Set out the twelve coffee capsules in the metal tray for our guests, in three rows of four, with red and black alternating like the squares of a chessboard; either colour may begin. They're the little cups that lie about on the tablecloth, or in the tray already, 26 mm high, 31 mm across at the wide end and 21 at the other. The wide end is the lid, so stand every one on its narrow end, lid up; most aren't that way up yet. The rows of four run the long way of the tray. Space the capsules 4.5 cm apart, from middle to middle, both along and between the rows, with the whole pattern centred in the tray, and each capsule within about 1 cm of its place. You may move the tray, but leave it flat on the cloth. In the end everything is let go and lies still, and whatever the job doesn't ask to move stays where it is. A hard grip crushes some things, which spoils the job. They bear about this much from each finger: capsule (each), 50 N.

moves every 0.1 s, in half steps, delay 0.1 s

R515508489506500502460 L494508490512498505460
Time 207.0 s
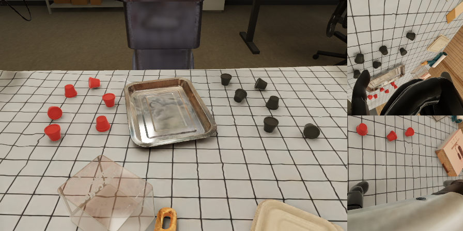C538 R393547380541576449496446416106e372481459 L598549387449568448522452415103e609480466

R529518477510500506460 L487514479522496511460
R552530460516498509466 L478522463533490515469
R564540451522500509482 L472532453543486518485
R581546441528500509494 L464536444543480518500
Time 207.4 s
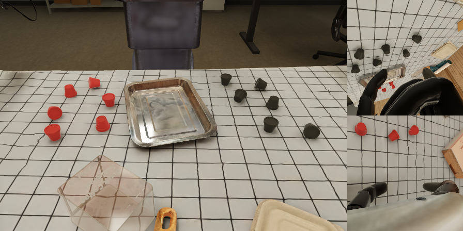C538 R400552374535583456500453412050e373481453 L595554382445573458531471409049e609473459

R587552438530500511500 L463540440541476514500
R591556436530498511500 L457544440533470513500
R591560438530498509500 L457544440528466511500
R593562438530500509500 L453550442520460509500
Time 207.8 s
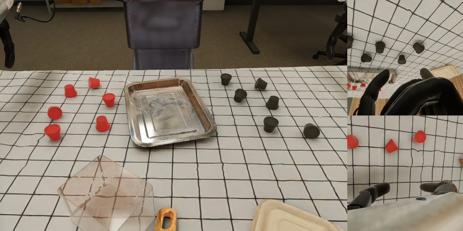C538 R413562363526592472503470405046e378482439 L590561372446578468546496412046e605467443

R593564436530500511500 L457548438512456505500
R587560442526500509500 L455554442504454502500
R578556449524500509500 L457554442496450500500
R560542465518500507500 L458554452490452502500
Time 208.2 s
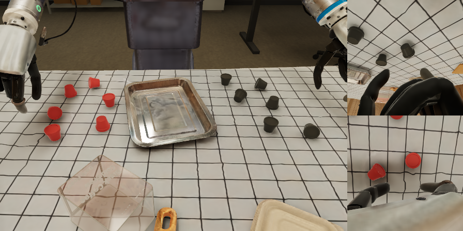C538 R431576349515599493505492400046e394486419 L581573358457579457575505434046e589481422

R547528476512498503500 L460548458486454501500
R521514489506498500500 L471536471488464501500
R508504498 L475526479490476502500
L490512492494488500500
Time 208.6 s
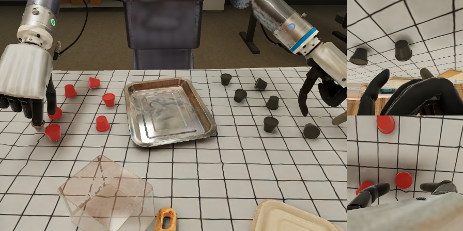C538 R438581345513599500506500400046e404487412 L575582350471574439591501458046e570497415

L494504500
hold
hold
hold
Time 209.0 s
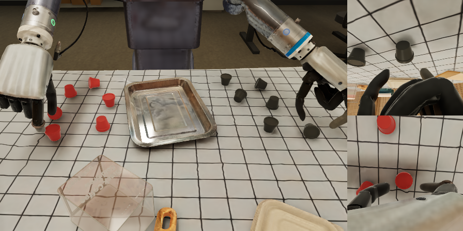C538 R438581345513599501506500400046e404488412 L574583349473573437592500461046e566500414

R502520500 L500520498
R504538502 L500538500
R506542508 L494542502
R506534506 L496534502
R502520502500500502481 L498518500500500500481
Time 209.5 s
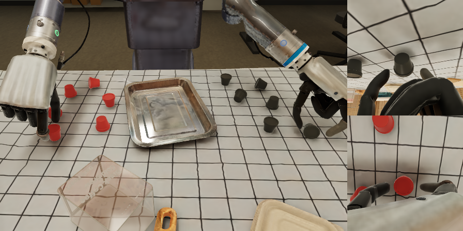C538 R439587345514599500506499400046e405492413 L574589349473573437592500461046e564503415

R502510504500500502481 L496510500500500500481
R500504502500500500478 L498502500500500500479
R500502502500500500484 L496502500500502500485
R500502502502500500485 L496502500500502500486
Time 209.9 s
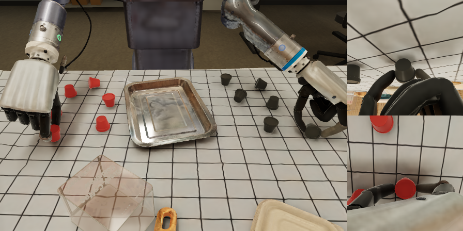C538 R439589345513599500505499400029e406494413 L574590349474573437592500462029e562505416

R500502502502500500485 L498502500500500500486
hold
R500490502 L498492502500510500490
R500476502 L498480502500520500490
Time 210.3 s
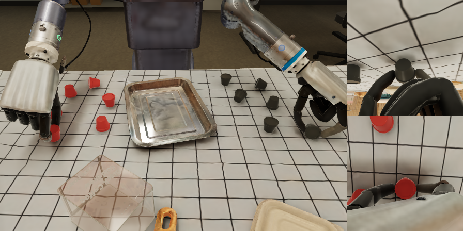C538 R439589345513599501505500400029e406493413 L573590349473573437592500460029e564504416

R518454509498494500490 L506476500500534498490
R533440515498488500490 L508478500500544498490
R561456531498478500490 L508484502500550498490
R574476539498472500490 L508484502498554498490
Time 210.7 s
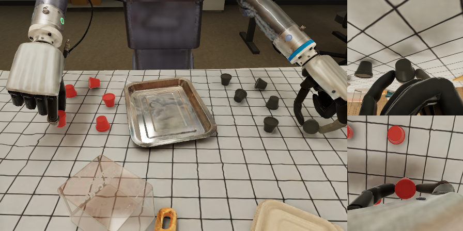C538 R444581349513599502512500401029e404487412 L573587350457573447578501437029e576498418

R592490554500466500490 L506488504500556498490
R596492558500464502490 L506492504500558498490
R601498563500462500490 L502494504500558498490
R601500561500462500490 L506498506502558496490
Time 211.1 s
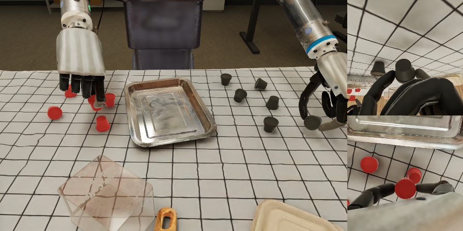C538 R462578359512599505535500406029e407486410 L572584350438572468547500412029e589490424

R592504556500466500490 L506500506500552496490
R586506552500468498490 L508502508500548494490
R562506539500476500490 L504504508502536494490
R545504528500484500490 L506504504500526492490
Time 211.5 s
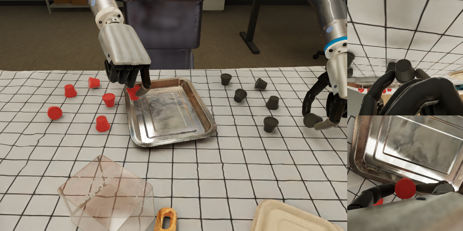C538 R480579370511599507556500417029e412488408 L572584351431571490514500401029e594487429

R521502513500492500490 L504504502500514496490
R508500504 L502502500500506496490
hold
hold
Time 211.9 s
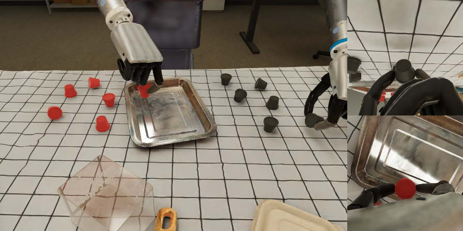C538 R484579373511599508560500420029e414489408 L573584351432573497506501400029e594488429

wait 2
R498500498500492500490 L500514498
R498500500500484500490 L500528498
R494498498498482502490 L496532502
R496498498500484500490 L498524502
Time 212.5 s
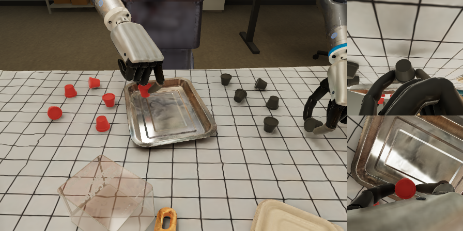C538 R484579373510599509566500425029e413488408 L573588351432573496506501400029e593490429

R498522498500492500490 L500514500498500500514
R498544498 L500508500498500500508
R502546506 L500504502500500500516
R502536506 L500502502500500500514
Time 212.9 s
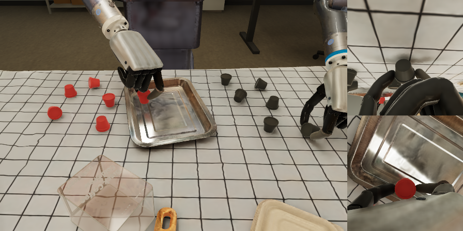C538 R484584372509599508569500428029e411490409 L573590350432573496506500400031e592493429

R502520504500500500514 L500490502500500490508
R502510504500498500507 L500480502501500482500
R502504502500498500510 L500472496501498474500
R500502502500500500509 L500476496502498462500
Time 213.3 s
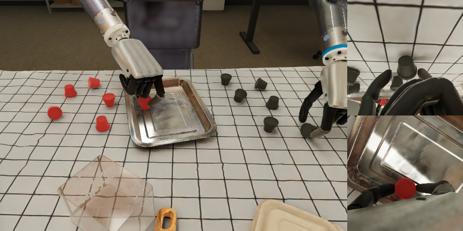C538 R484588372509599508570500428030e412493410 L573589351442581498504500400038e592489428

R502488502502500500506 L492476494502494460500
R502476502 L496478496502494456500
R494458494496508492508 L498482498502496452500
R487446487491518484508 L498486498502496450500
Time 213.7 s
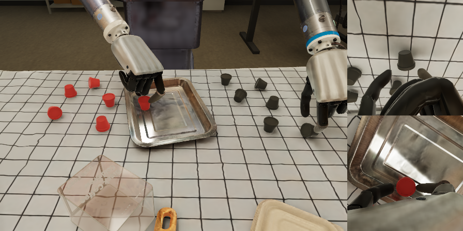C538 R484585372510599509570500428034e411492410 L573584351472596499504500400038e586482419

R473466477489528472506 L492492500502498452500
R467488471488532463500 L492494500502498452500
R459502470494534460500 L496496502502498454500
R463500470498532456500 L496496500502498458500
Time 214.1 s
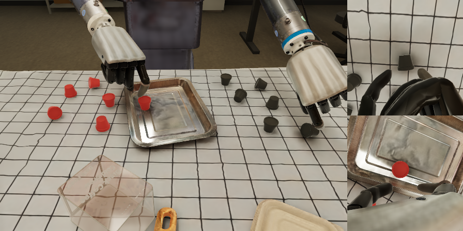C538 R478579368532595499552481417037e402498417 L573582351509600501505500400038e570484410

R457502466504530458500 L496498500501500470500
R459506468512526458500 L496500500499500482500
R459510466520524461500 L502500500498498490500
R459514468528522463500
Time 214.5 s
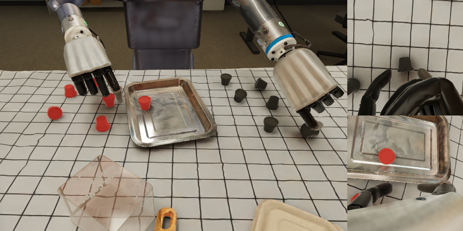C538 R470579361560580495525475406037e397505426 L572582351528596502505500400038e560488408

R463512470531518467500
R463512470533516473500
R475508477527512483500
R483506483520508491500
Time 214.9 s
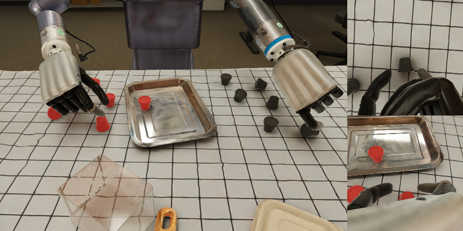C538 R463582355577564502508494401037e395503426 L572582351529596502506500400038e559489408

R492502492510504494500
R496500496
hold
hold
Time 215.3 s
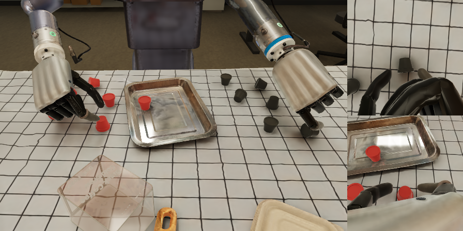C538 R462583354579561504505500400037e395502425 L572582351529596502506500400038e559490408

R502518500 L500522500
R502540500 L500544500
R504544506 L498550504
R504536506 L500538504
R504518502500498500485 L500520502502500500484
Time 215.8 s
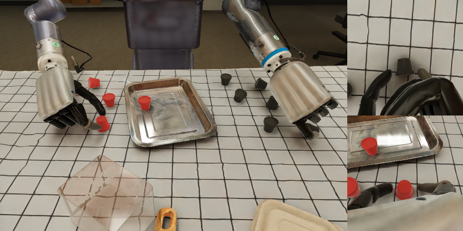C538 R461589354579561504505500400037e398506426 L572589350529596501506499400039e558495410

R504508502500498500485 L500512502502500500484
R504502502500500500478 L500504502500500500478
R502502502500500500484 L500504502500500500485
R502502502500500498488 L500504502502500500486
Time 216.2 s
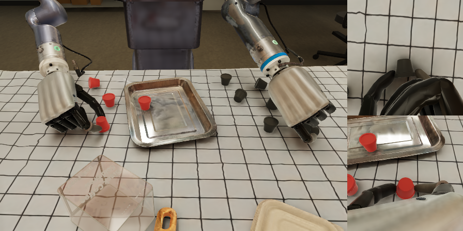C538 R462591354579561504505500400026e399507426 L572591350529596502507500400029e557497410

R502502502500500500488 L500504502502500500486
R502502502500500500488 L500504502500500502486
R500488502 L500490502
R500476502 L500476502
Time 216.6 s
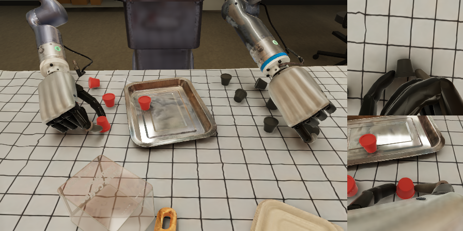C538 R462591354579561504505500400026e399507426 L572591351529596502507500400029e557496410

R488456495500502508490 L480454505502504508490
R478444493499502518490 L462440508501506516490
R466458491499504526490 L431454513503510530490
R456478490496502536490 L411472518504514538490
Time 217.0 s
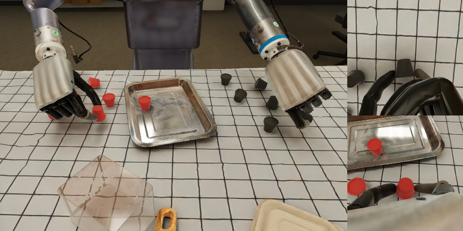C538 R459583355572569505506500400026e395499424 L566583354519598503503503400029e562487408

R450490494498502542490 L395484527508518544490
R448490494498502546490 L391486531508518548490
R448492494496504546490 L386488533508518550490
R450492494496504548490 L386490533508518550490
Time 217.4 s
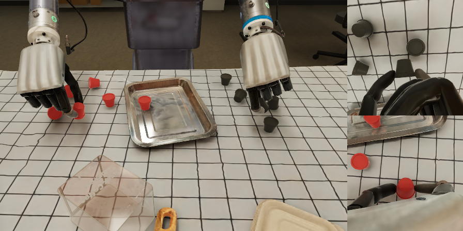C538 R449582354546589503506500400026e398488417 L543580360486599509490507401029e570479409

R448496494496502548490 L386492533508518550490
R450496492496502548490 L388494535508518548490
R450500496498502548490 L386498535508518548490
R456502498498500548490 L384502535508520550490
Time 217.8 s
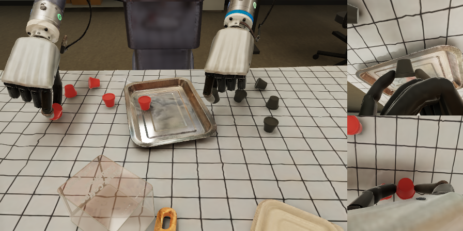C538 R438581353511599500506500400026e407484410 L519579367452586518475507403029e578482413

R452504498496500548490 L396504533506518544490
R452504496496502548490 L409506532504516538490
R456506498496502544490 L433502521503512528490
R462506498496500540490 L455502514501508518490
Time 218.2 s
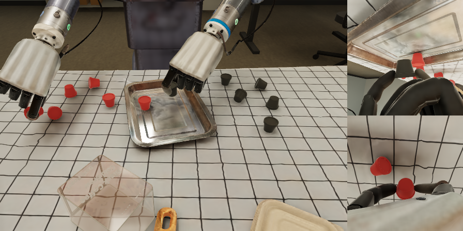C538 R428582353475597499506500400026e417487406 L498579374430565529463502407029e581494420

R472504499499500528490 L480500503500504508490
R482502497497502518490 L494502502
R490500498498500510490 L502500496
L502500496
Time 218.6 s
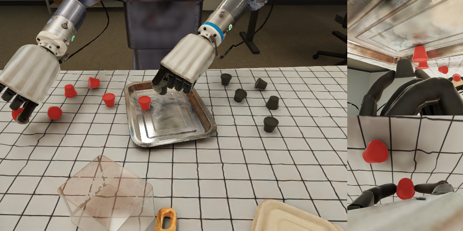C538 R422583352458591498505500400026e423492406 L494580376427561532461501408029e581498422

hold
hold
hold
hold
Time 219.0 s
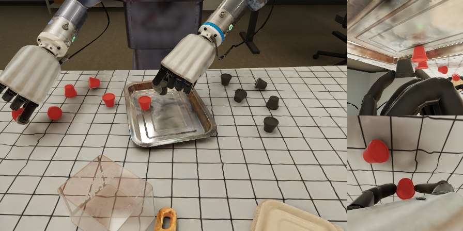C538 R422583353457590497506500400026e424492406 L494580375427561532461501408029e582498422

R500514498 L500498500500508500490
R500528496 L500498500500516500490
R500532500 L504498498498520498490
R500526502 L506500500498518498490
R500516502500502500514 L506524500496510498490
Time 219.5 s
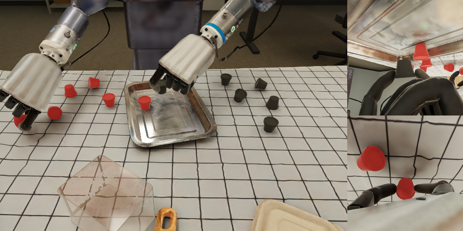C538 R422588352457590497506500400026e425496407 L494579376430559539452501412029e582498423

R500510502500502500510 L504546500496504498490
R498504502500500500518 L500546506
R498502502500500498516 L500534504
R498492502500500490509 L498518500500502498514
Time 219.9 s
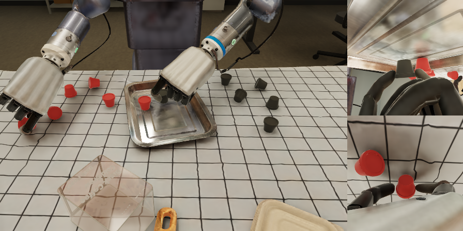C538 R422589352457590497506499400034e425497408 L495586375431560540450500414029e580502423

R496480500501500482500 L498508502500502498508
R494476496501500472500 L498502502500500500511
R494482496502500462500 L500502502500500500509
R492482498504502458500 L500488500500500500505
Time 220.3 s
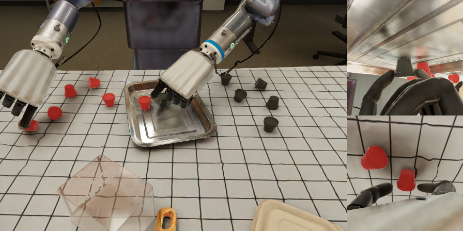C538 R422587352469595498506499400037e419492407 L494588375432561541449500414031e579503423

R490484500504500456500 L500474500
R492484500502500452500 L516456509496502496508
R488488501502500454500 L535446522492502490508
R490490502504498454500 L559462535489504481506
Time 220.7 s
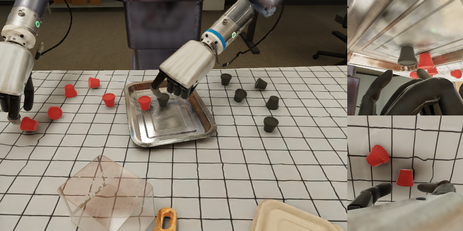C538 R422583352507600500505499400037e401483413 L496582377435565540447499415037e583499424

R490492502504498456500 L574484545487504477500
R486494501502498456500 L590498556483506473500
R488498501502498456500 L595500560479508469500
R484502505504498464500 L597504562477508467500
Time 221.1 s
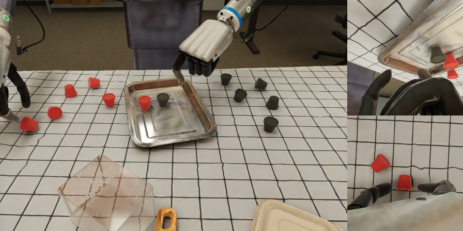C538 R422581351539592501504499400037e389482423 L509578386448578535442498418038e592490428

R490504506503496468500 L595506562479508469500
R494506506501496478500 L588508558481508473500
R494506506499496488500 L578508551481508475500
R500504504500498492500 L554508538487506481500
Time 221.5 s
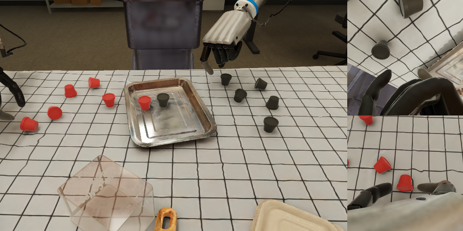C538 R420581352562578503504500400037e384488430 L530579399473594522435499424039e600484437

R498504504 L537506528493502488500
L519500513496500494500
L508500506
hold
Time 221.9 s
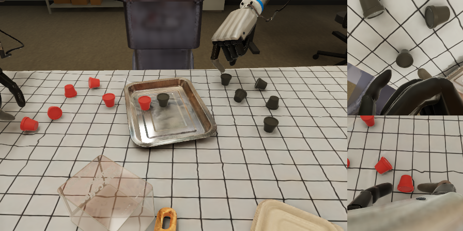C538 R420581352564577503505500400037e385488430 L537580403481597517434500425039e603484442

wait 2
L500522500
L498544500
L498546502
L496534502
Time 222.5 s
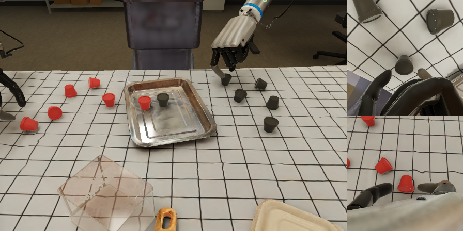C538 R420581352564577503505500400037e385488430 L537586403481597517434500425039e602488442

L498520502500502500484
L498508502500502500484
L500504502500500500478
L500502502500500500485
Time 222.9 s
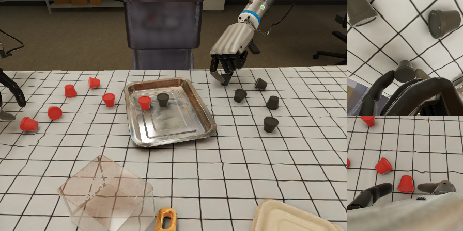C538 R420581352564577503505500400037e385488430 L537589403481597517433500425029e601491442

L500502502500500500486
L502502500500500500486
L502502500500500500486
L502488500
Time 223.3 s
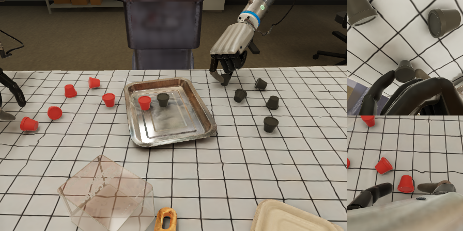C538 R420581352564577503505500400038e385488430 L536589403480597517433500425029e601491442

L502476502
L482456493
L465442482500502500490
L437456471
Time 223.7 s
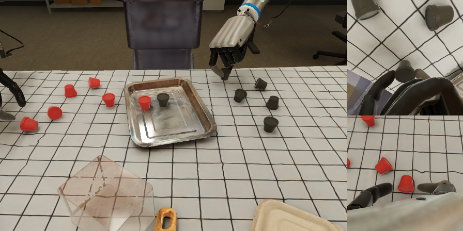C538 R420581352564577503505500400038e385488430 L536585403482597517433501426029e602488441

L423480467500504502490
L403490464502506504490
L400492460
L406498462500504502490
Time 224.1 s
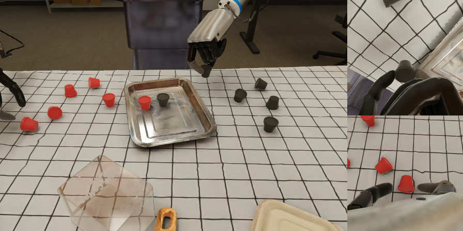C538 R420581352564577503505500400038e385488430 L519579396482597518430501428029e594489430

L415504466
L437504475500502502490
L455500484
L478500491
